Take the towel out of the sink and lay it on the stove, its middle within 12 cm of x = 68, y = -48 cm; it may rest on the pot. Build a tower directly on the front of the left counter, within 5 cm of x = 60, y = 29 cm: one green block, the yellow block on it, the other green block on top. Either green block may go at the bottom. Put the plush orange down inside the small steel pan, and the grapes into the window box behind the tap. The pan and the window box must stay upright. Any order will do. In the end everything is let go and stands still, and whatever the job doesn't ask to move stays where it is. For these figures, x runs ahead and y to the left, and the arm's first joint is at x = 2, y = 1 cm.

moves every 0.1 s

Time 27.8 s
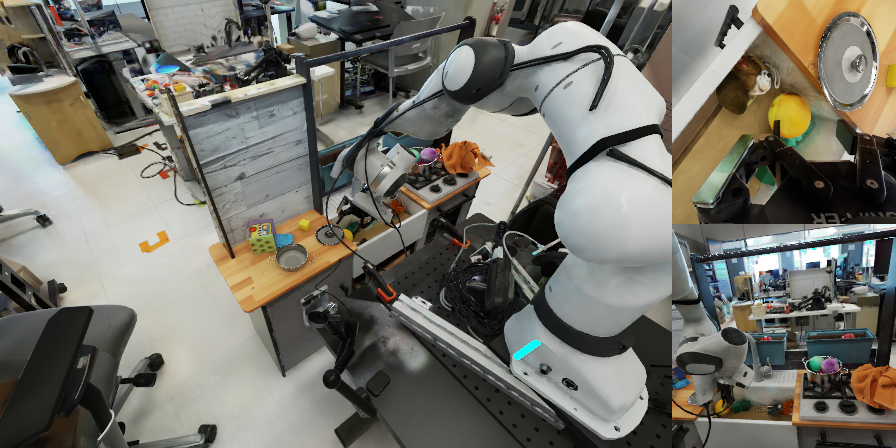C544 R505703450448585493416451522067e572555396

R500523501501504504500
R499521504501502503500
R496520505
R495518505
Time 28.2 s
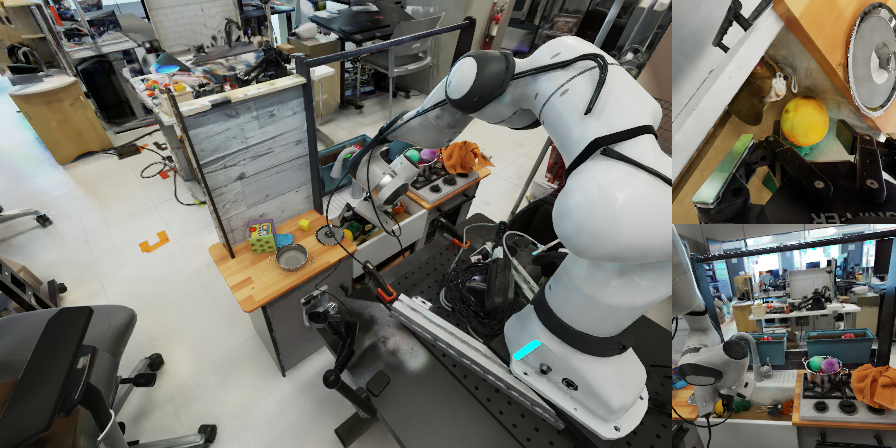C544 R506710449446584495418448525067e575562397

R495518505
R496513505
R497509505
R497505505
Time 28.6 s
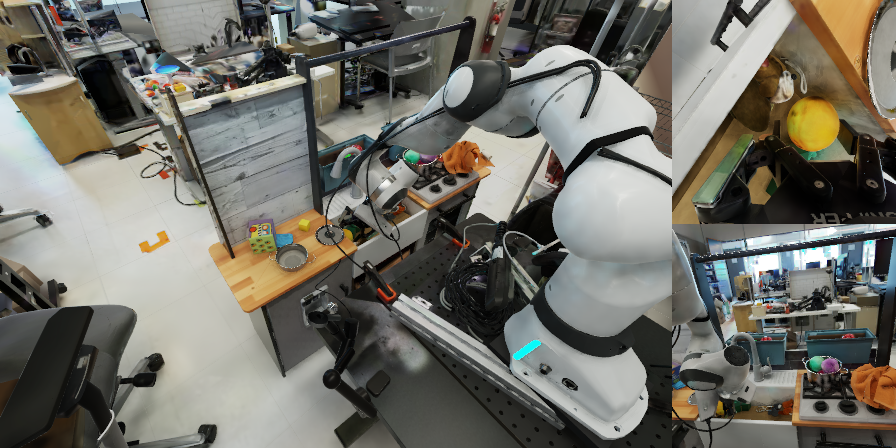C544 R506713449445583496419448525067e575566397

R497502504
R498502503501500500460
R499501501500499500460
R499501499500499499460
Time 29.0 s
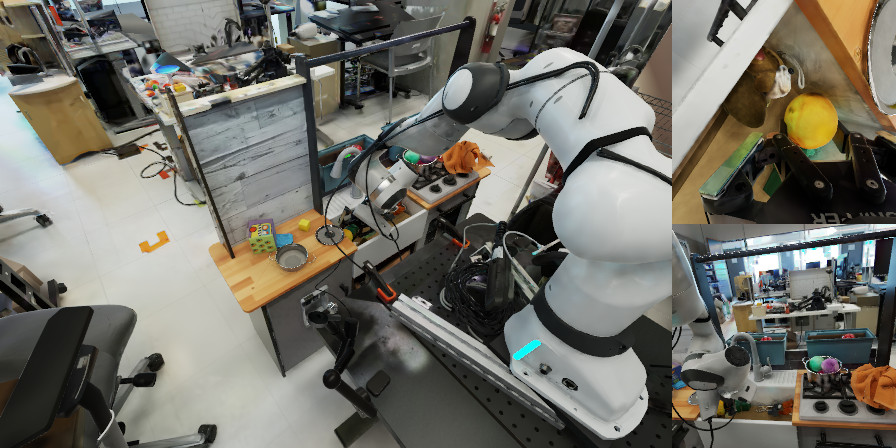C544 R505713450444583496419447525050e575567397

R500501499500499499460
R501502498500499499460
R502502498500500499460
R503502499500500499460
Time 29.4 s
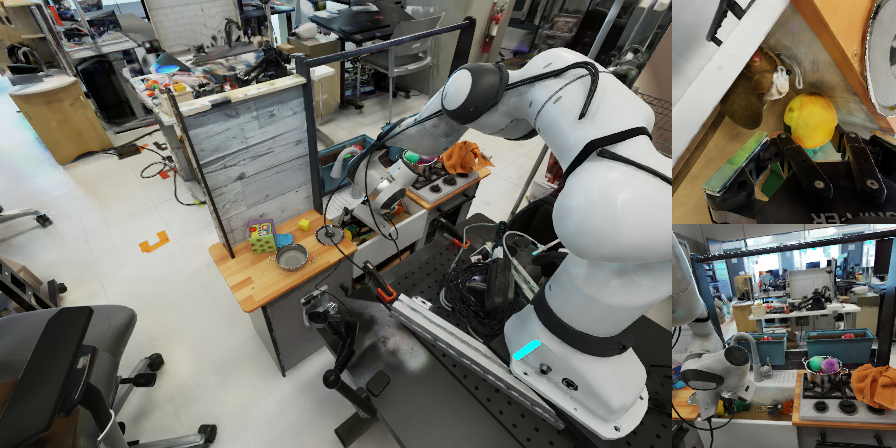C544 R504713450445583496419447524047e575567397

R503501499
R502501499
R502501499
R502501499
R507492501
R512483503
R515468503
R517454502
R514441499
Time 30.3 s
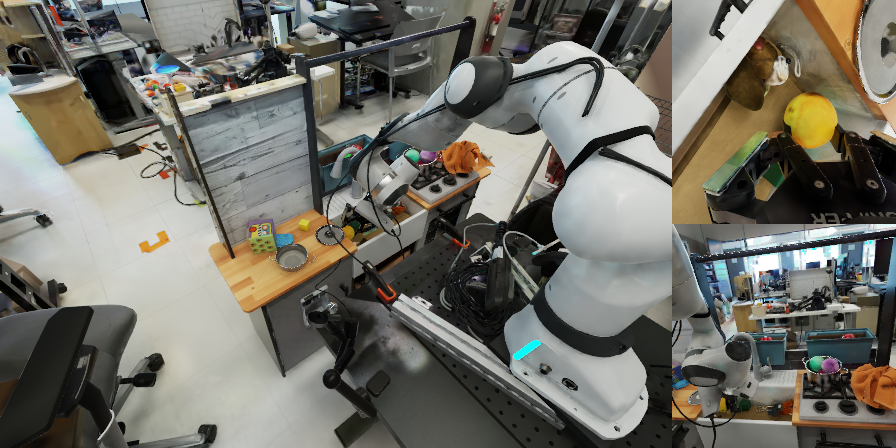C544 R507709453446584498418448523047e576562397

R512432495
R508426490498498499490
R505422485499497498490
R497422477501493493490
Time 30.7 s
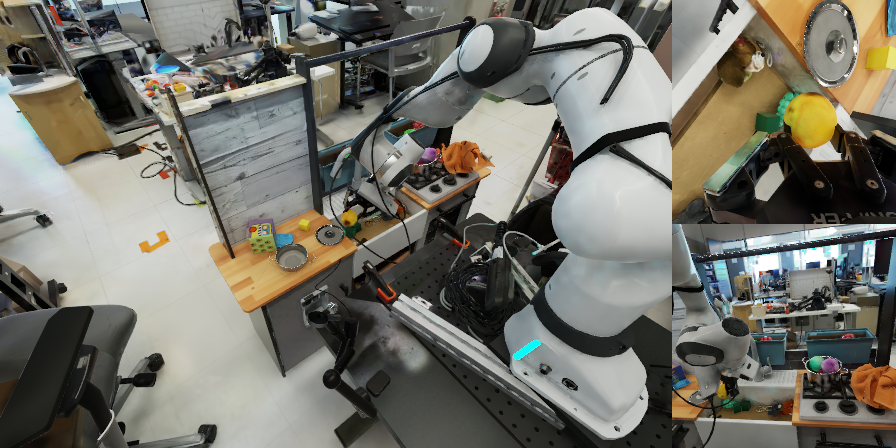C544 R508692455447585500417448520047e576547395

R492425470503490489490
R483441461504488486490
R476456456505488485490
R477470457505490486490
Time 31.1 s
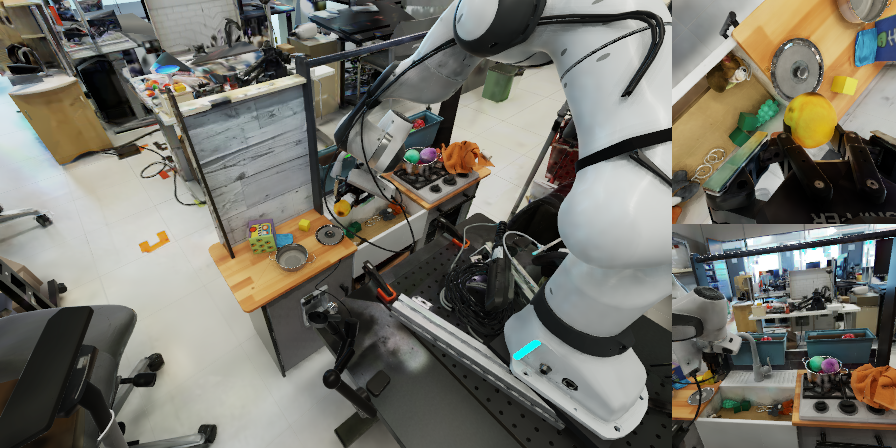C544 R501677447457590499410457506047e567531387

R478482458505490487490
R480489461504491487490
R480491463504491488490
R478492465504491488490
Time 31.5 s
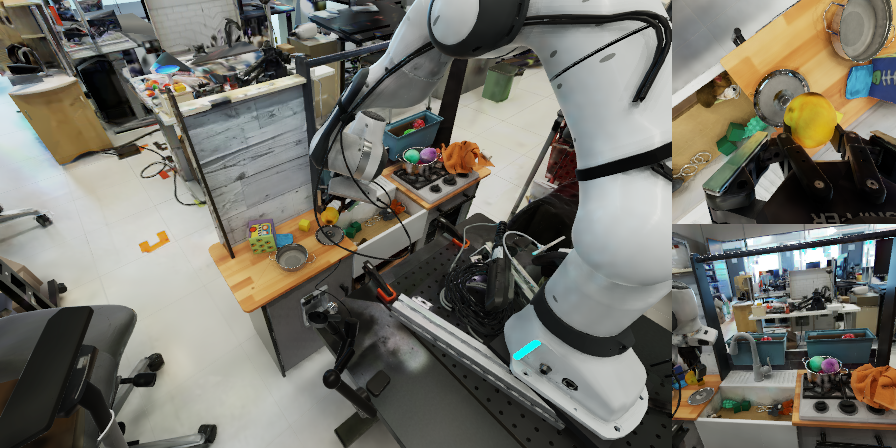C544 R491675436469595500405469493047e553527378

R475491464504491488490
R475491465504491488490
R474491464503491488490
R474492463502491488490
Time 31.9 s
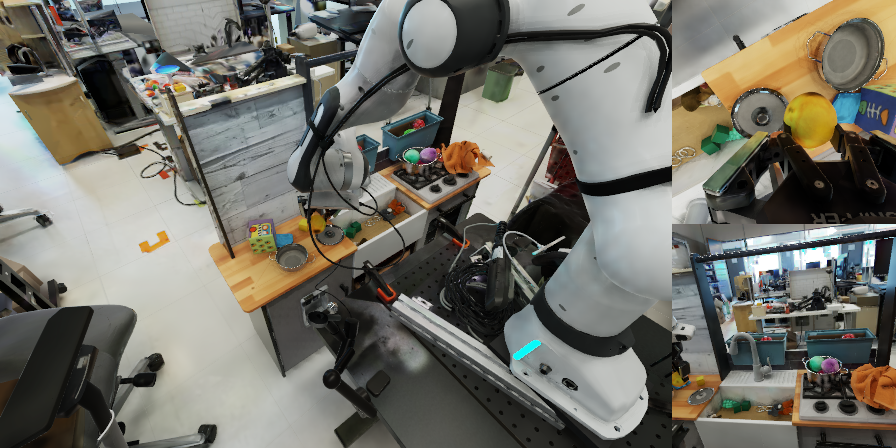C544 R481675426480598504404481480047e541526366

R475492464501491488490
R474495466500492489490
R475498470499493490490
R478502476499494491490
